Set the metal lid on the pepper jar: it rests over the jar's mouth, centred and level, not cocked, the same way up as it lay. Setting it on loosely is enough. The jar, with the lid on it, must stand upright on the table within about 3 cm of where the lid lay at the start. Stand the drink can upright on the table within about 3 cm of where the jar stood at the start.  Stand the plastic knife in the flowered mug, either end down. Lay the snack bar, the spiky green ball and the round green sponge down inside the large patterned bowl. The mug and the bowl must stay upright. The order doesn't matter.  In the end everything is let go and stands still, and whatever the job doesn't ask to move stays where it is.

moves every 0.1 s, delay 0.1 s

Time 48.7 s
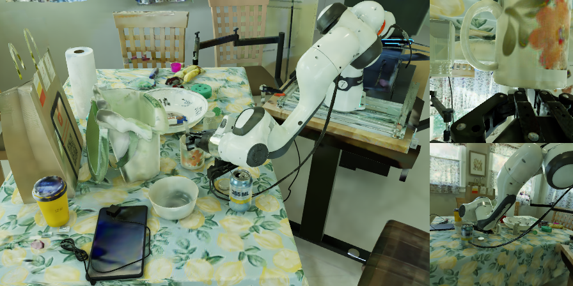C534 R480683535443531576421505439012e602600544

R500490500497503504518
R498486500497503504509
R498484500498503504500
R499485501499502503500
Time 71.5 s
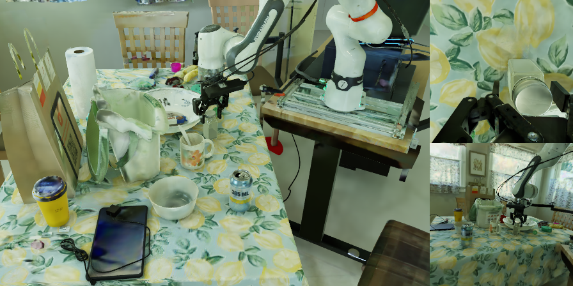C534 R498691573502600500413502450068e587551591

R498502499
R499501499500500500460
R500500500500500500460
R500500500500500500460
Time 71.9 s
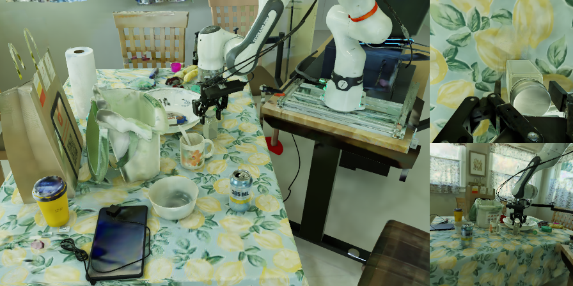C534 R498692573501600500413501450059e586552590

R500500500500500500460
R500500500500500500460
R500500500500500500460
R500500500500500500460
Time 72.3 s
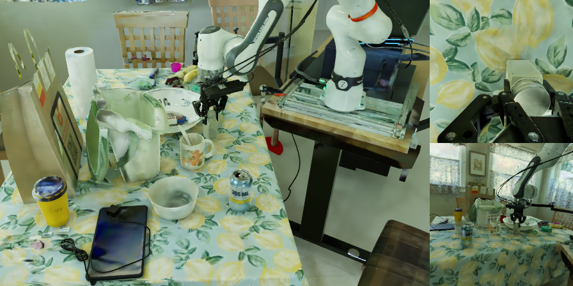C534 R498692573501600500413501450043e586552590

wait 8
R501492500500501500490
R501484500
R505475493500506500490
R509466488500510500490
R518463477500513499490
R526463469501514498490
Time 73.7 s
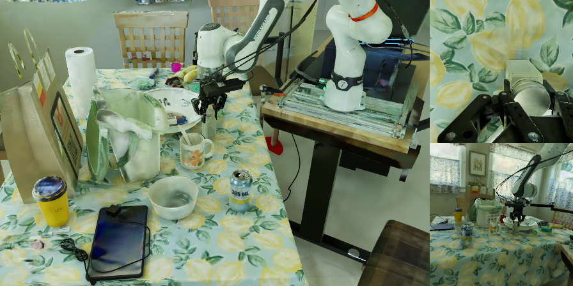C534 R497689571500600499411499454043e588551591

R531467467502513498490
R533473466502512498490
R534477467503512498490
R533479468503512498490
